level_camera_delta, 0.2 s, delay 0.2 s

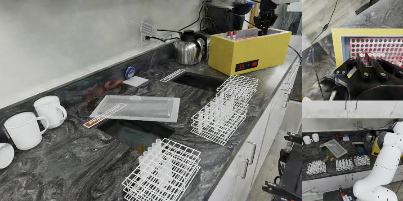R 550 257 1083, 0 100 0, -93 0 -36, 27. Camera 414, -3 49 87, 100 7 0

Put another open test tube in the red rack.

R494453490500500500499
